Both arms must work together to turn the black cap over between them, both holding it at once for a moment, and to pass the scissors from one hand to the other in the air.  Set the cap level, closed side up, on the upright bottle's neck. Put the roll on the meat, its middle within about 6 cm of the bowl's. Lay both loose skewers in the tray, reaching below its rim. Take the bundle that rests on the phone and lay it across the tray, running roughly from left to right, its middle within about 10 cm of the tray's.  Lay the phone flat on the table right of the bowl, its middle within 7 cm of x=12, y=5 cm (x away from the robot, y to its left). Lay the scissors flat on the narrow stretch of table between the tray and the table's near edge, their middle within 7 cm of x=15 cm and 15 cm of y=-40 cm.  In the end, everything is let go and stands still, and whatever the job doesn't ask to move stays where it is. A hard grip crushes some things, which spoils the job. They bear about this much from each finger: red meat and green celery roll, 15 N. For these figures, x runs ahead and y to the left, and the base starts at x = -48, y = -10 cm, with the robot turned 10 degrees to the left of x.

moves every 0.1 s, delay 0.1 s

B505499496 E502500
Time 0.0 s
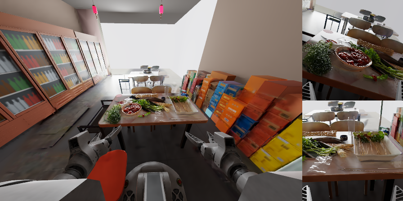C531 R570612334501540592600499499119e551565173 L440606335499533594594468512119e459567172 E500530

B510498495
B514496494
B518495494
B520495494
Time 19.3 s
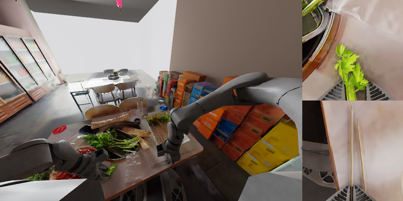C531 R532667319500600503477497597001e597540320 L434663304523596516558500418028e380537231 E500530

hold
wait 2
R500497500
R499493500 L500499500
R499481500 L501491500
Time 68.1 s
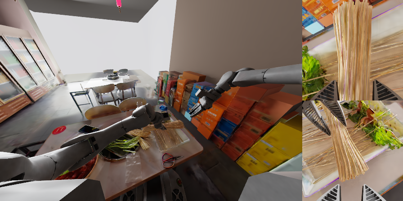C531 R579615382455589509517498598031e626521294 L530641381544579542513540409050e426578301 E500530

L500499501500500500522
L500500500500500500514
hold
hold
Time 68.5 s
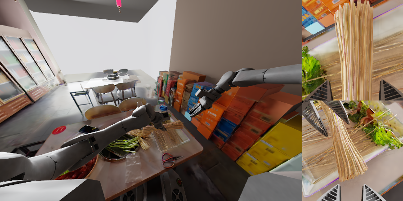C531 R579615382455589509517498598031e626521294 L530641381544579542513540409070e426577301 E500530

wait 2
L499497499
L497493498
L492479494
L486467491
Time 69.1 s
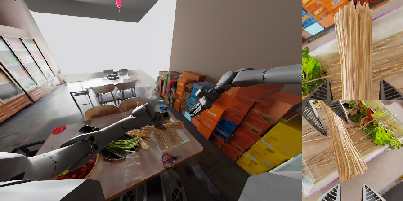C531 R579615382455589509517498598031e626521294 L529639380545579541513540409070e425577301 E500530

L479460491501498499520
L473459491502496498520
L460473493505491494511
L450486497507487490500
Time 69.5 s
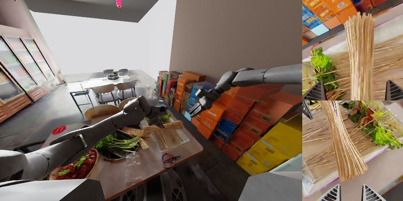C531 R579615382455589509517498598031e626521294 L521623377546576546518543411089e418574297 E500530

L440510492507483487500e467550404
L439522490508481484500e478552380
L436530487507480482500e490543366
L435532485507479481500e502528366
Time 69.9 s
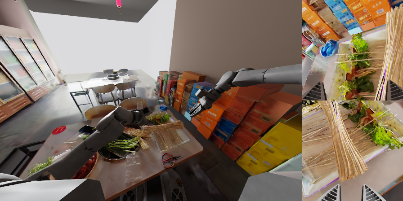C531 R579615382455589509517498598031e626521294 L496618381544558568547550427089e408587266 E500530

L435532485508478480500e514515377
L438532486507479481500
L440527490507480481500
L440522495509480481500
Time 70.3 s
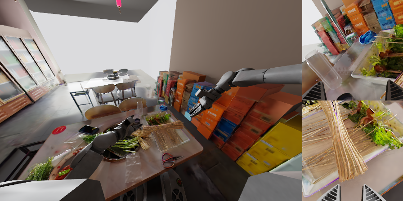C531 R579615382455589509517498598031e626521294 L468625379532535588577544454089e414594225 E500530

L441519497509480482500
L442516499508480483500
L440513502505477484500
L437512504503474485500
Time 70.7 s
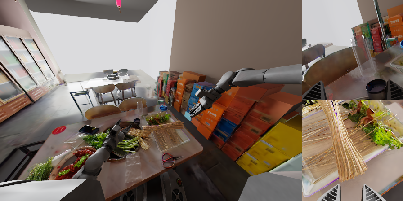C531 R579615382455589509517498598031e626521294 L444631378510517598595528485089e426595212 E500530

L435509507498471486500
L435506509494469486500
L436503510492468486500
L437502511492467486500
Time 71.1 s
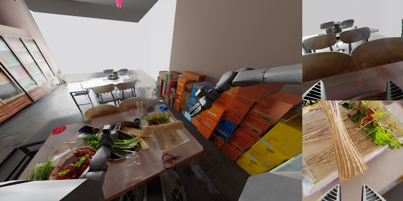C531 R579615382455589509517498598031e626521294 L416635378473522594596511525089e440601216 E500530

L438501512492467486500
L439501513492468485500
L441500515493468485500e519506587
L445500517493468485500e508496597
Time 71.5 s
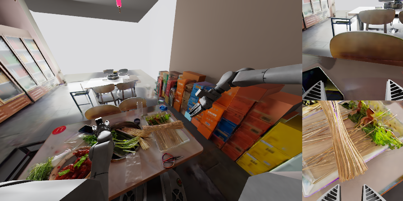C531 R579615382455589509517498598031e626521294 L388638378439541568574500567089e455606239 E500530

L446497518493471488500
L451496520494473488500
L461503521495478489500
L468508522497482491500
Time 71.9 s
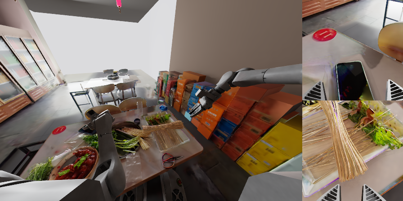C531 R579615382455589509517498598031e626521294 L365641379425558532539500592089e454601273 E500530

L477514517499489495500
L486518514500496498500
L492518507
L495513504
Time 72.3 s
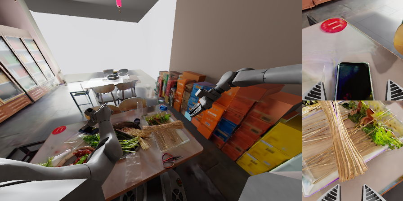C531 R579615382455589509517498598031e626521294 L357648383425564520526501597089e449594289 E500530

L498506502
L500502501
L500501501e504499502
hold
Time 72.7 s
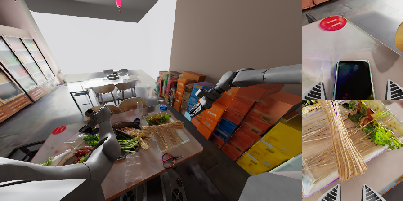C531 R579615382455589509517498598031e626521294 L355651384425564520526501597089e447593289 E500530

L502499503
hold
hold
hold
hold
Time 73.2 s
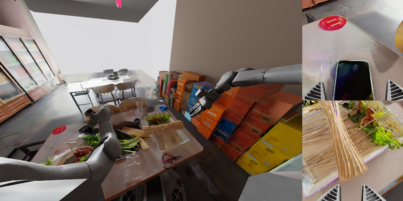C531 R579615382455589509517498598031e626521294 L356650384426564520526500597089e448593289 E500530

hold
hold
hold
hold
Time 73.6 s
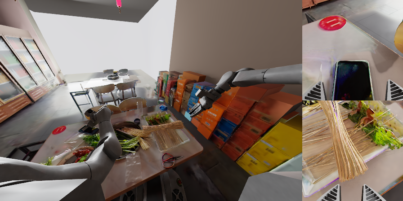C531 R579615382455589509517498598031e626521294 L356650384426564520526500597089e448593289 E500530

L498502500
L496503500
L493508500
L492512501
L492517501
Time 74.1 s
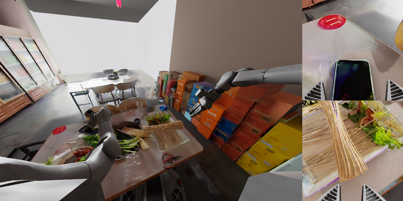C531 R579615382455589509517498598031e626521294 L354653384426564520526500596089e447593290 E500530

L493519501
L494518501
L495516501
L496512501
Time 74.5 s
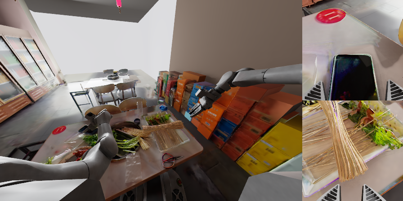C531 R579615382455589509517498598031e626521294 L352660385426564520526500596089e444592290 E500530

L496509500
L497506500
L498504500
hold
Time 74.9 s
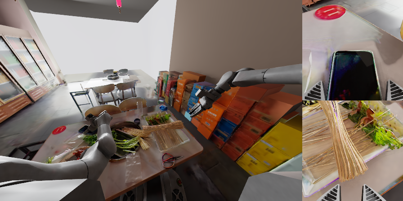C531 R579615382455589509517498598031e626521294 L351663385425564520526501596089e442592290 E500530

hold
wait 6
L500501500
L500501500500500500494
L500501500500500500494
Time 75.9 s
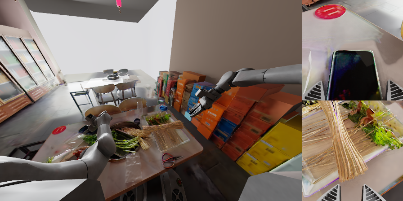C531 R579615382455589509517498598031e626521294 L351664385426564520526500597088e442592290 E500530

L500500500500500500488
L500500500500500500488
L500500500500500500488
L500500500500500500488
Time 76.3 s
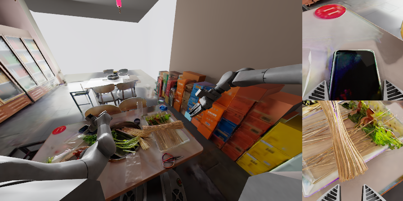C531 R579615382455589509517498598031e626521294 L351664385426564520526500597078e442592290 E500530

L500500500500500500494
L500500500500500500494
L500500500500500500494
L500500500500500500504
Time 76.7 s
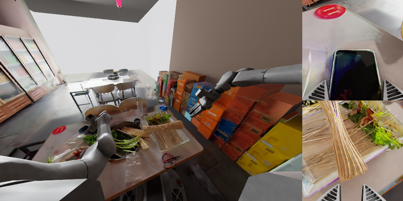C531 R579615382455589509517498598031e626521294 L351664385426564520526500597078e442592290 E500530

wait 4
L500496501
L501492502
L502481504
L504474507
L507460507
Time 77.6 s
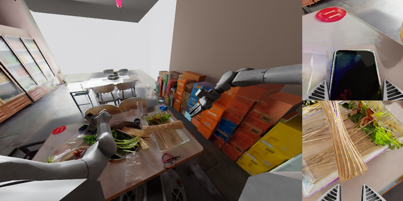C531 R579615382455589509517498598031e626521294 L351660385426564520526500597078e443592291 E500530

L509452504
L511451501
L512454498
L509465497
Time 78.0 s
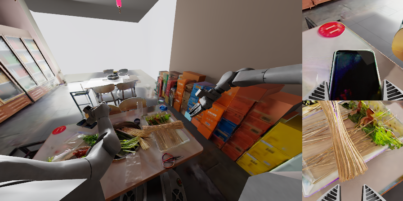C531 R579615382455589509517498598031e626521294 L354642386426564520526500597078e447591293 E500530

L507475498e516495506
L504487499e512496505
L505495502
hold
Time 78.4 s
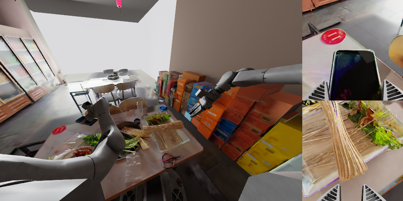C531 R579615382455589509517498598031e626521294 L356634386426564520526500597078e452590294 E500530

hold
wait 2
R492501501501501500494 L504499497500504500500
R485503502501502500494 L508499494501509501500
R467506504500505501500 L517501485501518501500
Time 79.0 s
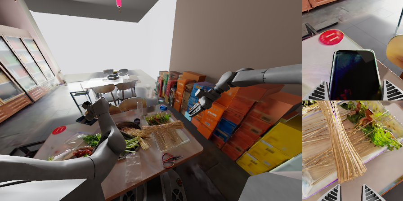C531 R578615383455589511518497598028e626520294 L357633386426563524530499595078e452592291 E500530

R454509506500507502500 L525504477501526501500
R442512506500507502500 L529505467500531503500
R438515506500508501500 L529505462500534504500
R438516504500508501500e489509519 L529505461500535504500e441515400
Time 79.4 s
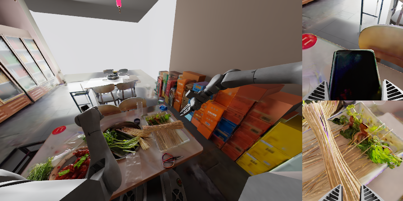C531 R559618387454587517529496596025e624520297 L369631381440560553564496577078e448602267 E500530

R441516502499508501500e487513520 L529503461500535505500e431497399
R442523499498509501500 L527503460500535506500
R439522501499508501500 L528503460500534505500
R436520502499508501500 L531506456499530504500
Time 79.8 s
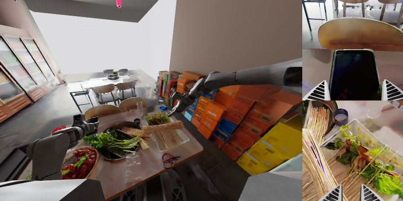C531 R534622390454585525542496591025e618523305 L382631369472556578593497536078e427601229 E500530

R435520502499508501500 L534508453498526503500
R435520502499508500500e467527529 L537512447497522502500
R436520503500508500500e463532527 L537513443497519502500
R439527498498508501500 L537514443497517501500
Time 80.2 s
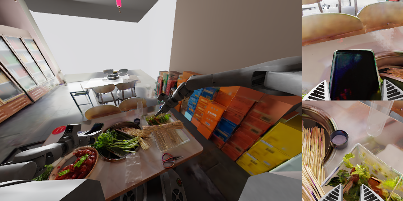C531 R508626394456584532554495584025e605529316 L397633352498557582600500502078e415584202 E500530

R437524500499508501500 L534514445496516501500
R433518505500509502500 L534513444496516501500
R431517505500509502500e445533515 L536512443497516501500
R438518505500507502500e447534509 L536512442497517501500
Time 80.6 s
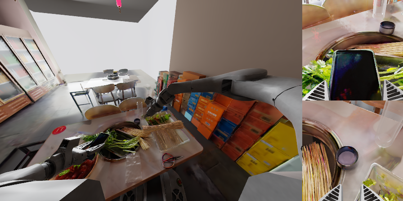C531 R483633397460583539565496576025e587539324 L412637332517560578598501478078e416567185 E500530

R447525499499506501500 L536512441497517501500
R458528502499504501500 L533515443497515501500
R464529506499503501500 L532518446496514500500
R477531508 L525525457497511500500
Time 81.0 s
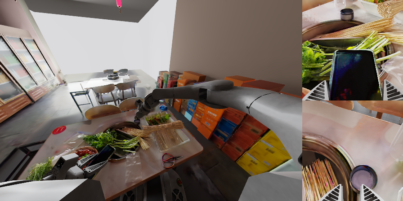C531 R465641399462582542571497570025e569549326 L427641312533562571590501456078e418553175 E500530

R483532507 L518532467498507500500
R490524505 L510536479499503500500
R493516502e487514494 L504536487
R496508500e494510496 L500529495
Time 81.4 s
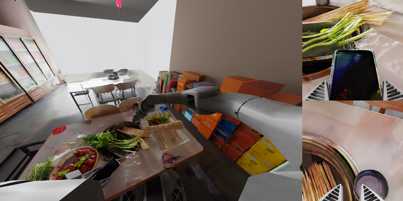C531 R459651403462582542572497570025e558555324 L435654300540564565586500448078e419551174 E500530

R498506496 L499522499
R499502497 L500513501
R499501498 L500507502
R499501498 L500503502
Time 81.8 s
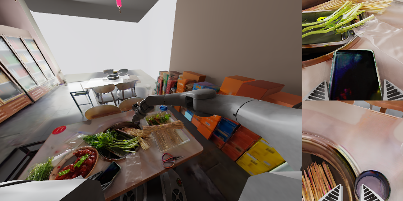C531 R458652403462583542572497570025e557557323 L435662299539564566586500449078e419555176 E500530

R499501498
hold
hold
hold
hold
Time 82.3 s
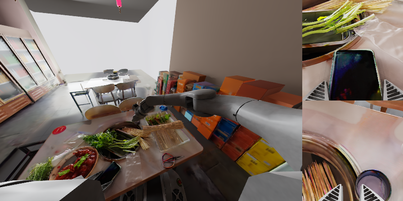C531 R458653402462583542572497570025e557557322 L434663299539564566586500449078e419556176 E500530

hold
R501501502
R501502504 L500501500
R502505507 L500502500500500500514
R502507507 L500503500500500500514
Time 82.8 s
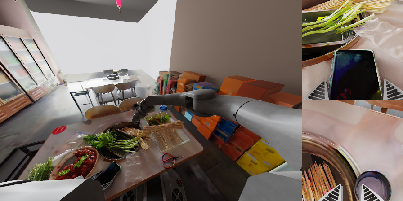C531 R458653403462583542571498570025e556557322 L435663299539564566586500449080e419556176 E500530

R501509506 L500498499500500500510
R499510506 L499494498
R498510505 L497476494
R497510504 L495460490
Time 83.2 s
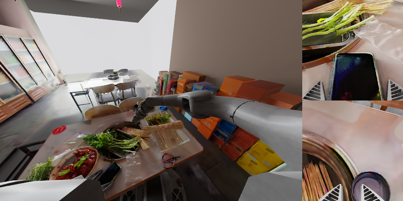C531 R458656405462583541571498570025e552559321 L434660299539564566586501448090e419554175 E500530

R497509504 L496453487
R497509504 L497452485
R498508504 L498465487
R498507503 L499479490
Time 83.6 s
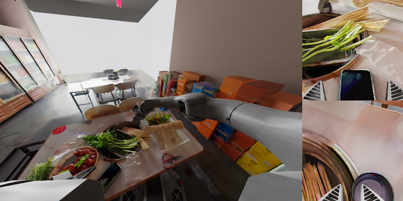C531 R457660406462583541571498570025e548560319 L432642296539563567586501448090e421542170 E500530

R499504503 L499491494
R499503502 L500498496
R500501502 L500501497
L500500498
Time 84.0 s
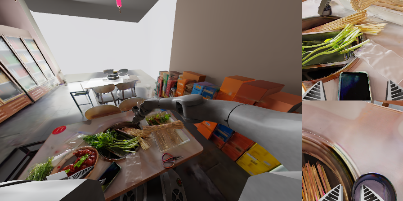C531 R456661407462583541571498570025e545561318 L432638295539564566586501448090e423538169 E500530

R501500502
R501500502
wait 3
R500500501500500500494
R500500500500500500494
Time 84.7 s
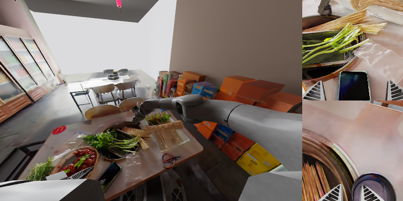C531 R456661407462583542572498570024e545561318 L432638294539564566586500449090e423538169 E500530

R500500500500500500488
R500500500500500500489
R500500500500500500491
R500500500500500500495
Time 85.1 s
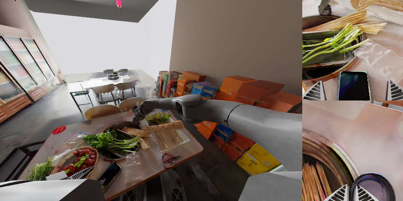C531 R456661407462583542571498570007e545561318 L432638294539564566586500449090e423538169 E500530

R500500500500500500495
R500500500500500500495
R500500500500500500495
R500500500500500500504
hold
R500496500 L502498503501500498495
R500492501 L503496506502501497495
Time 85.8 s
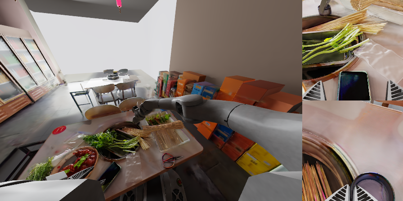C531 R456661407462583542571498570005e546561318 L432638295540564566586500449089e423538169 E500530

R501483500 L506492513503501494500
R502475500 L509487518504502491500
R506465496 L512484523505502488500
R510458492 L513482526506503486500
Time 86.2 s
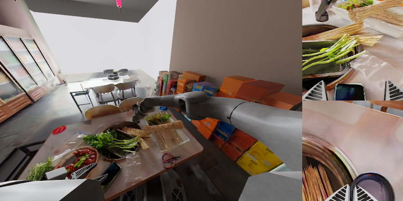C531 R457655406462583541571498570005e550558321 L436634299547556568585493447085e420543171 E500530

R516454488 L514481527507503486500
R519452485 L514481528507503486500
R519456482496501505500e540492502 L515480528507503486500
R517460481492502509500e539498498 L515480529507502486500
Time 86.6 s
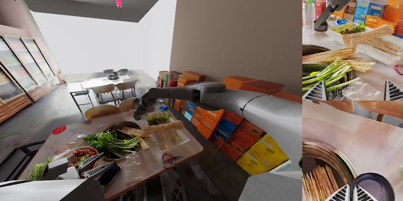C531 R461637401461582541572500570005e565551325 L441627309560539570580480443085e416553177 E500530

R519477476486505513500 L514480528506502486500
R513482475482506518500 L513481526506502487500
R511484475478507522500 L513482526506503487500
R511485474476508524500 L514481527507503486500e488523528
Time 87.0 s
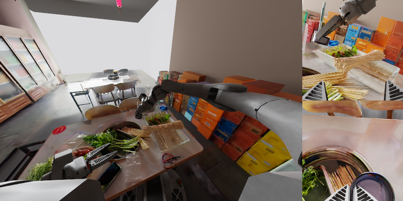C531 R466625392445579526573529562005e579552323 L447619319568520571573470439085e413564184 E500530

R513485475476508525500 L513480528507502486500e488522529
R513486475476508525500 L513480528507502486500
R512487476476508524500e521525478 L513480527506503486500
R511487477477508523500e517527477 L512480526506502487500
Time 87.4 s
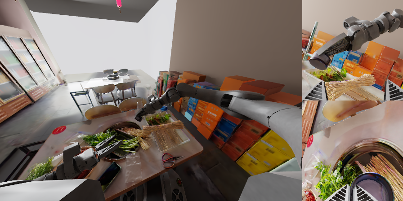C531 R469617382422562508560571537005e591558317 L453612329572499569564462433085e410574195 E500530

R510490472476508524500 L514482526506502489500
R510487472475508525500 L516484526505502490500e496518530
R511486473475508525500 L519487526504501493500e495513526
R511485474475508525500 L522493525503500497500
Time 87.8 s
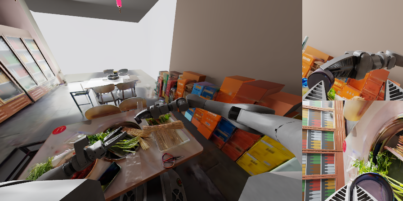C531 R472609372406534501534594503005e598568308 L460606339573483566555457428085e410582205 E500530

R511485474475508525500 L525494524
R511485474475508526500 L526496523
R509487475478507523500e505527465 L524496519
R506489476481505520500e504523468 L522497517
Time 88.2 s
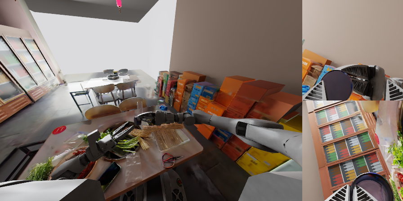C531 R477602364400501506499594467005e602577296 L469604348572480566554457428085e410587211 E500530

R504493481486503514500 L516498513
R503495486490502510500 L511498509
R502494493495501505500 L506500505
R500497496 L503500502
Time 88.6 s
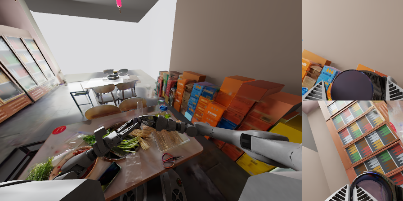C531 R478599358402486512482585451005e604583288 L474603352572480566554457428085e412589215 E500530

R500497499 L502501501
R500498500 L502501501
R500498500 L502501501
R500498500 L502501501
R500498500
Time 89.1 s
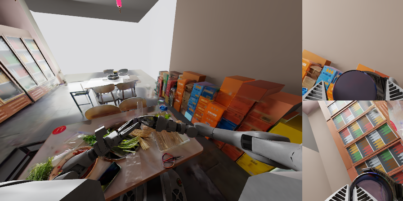C531 R479599358402485512481585450005e604583288 L474603353572480566554457428085e412589215 E500530

hold
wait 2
L500500500500500500495
L500500500500500500495
L500500500500500500492
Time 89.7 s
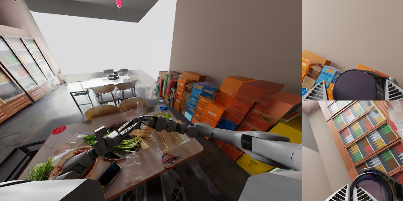C531 R479599358402485512481585450005e604583288 L475603353572480566554458428082e412590215 E500530

L500500500500500500492
L500500500500500500492
L500500500500500500492
L500500500500500500492
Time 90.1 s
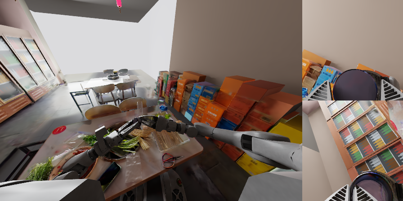C531 R479599358402485512481585450005e604583288 L475603353572480566554458428069e412590215 E500530

L500500500500500500492
L500500499500500500492
L500500499500500500495
L500500499500500500495
